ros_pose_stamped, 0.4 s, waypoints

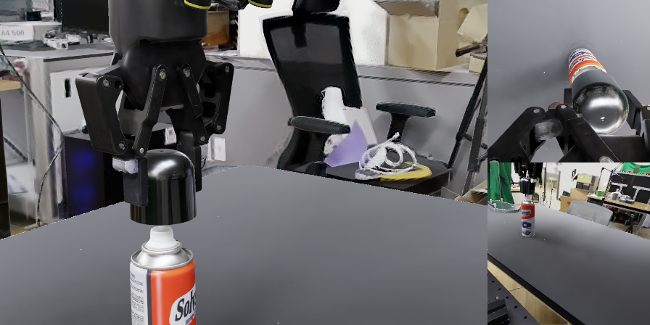R 381 149 201, -1 0 -100, 1 100 0, 52. Camera -45 533 355, 65 -73 -23, -75 -67 0
pose: {position: {x: 0.3813, y: 0.1490, z: 0.2010}, orientation: {x: -0.007, y: -1.000, z: -0.001, w: 0.007}}
gripper: {position: 0.0517}

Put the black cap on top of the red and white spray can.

pose: {position: {x: 0.3831, y: 0.1499, z: 0.1747}, orientation: {x: -0.007, y: -1.000, z: 0.000, w: 0.001}}
gripper: {position: 0.0121}
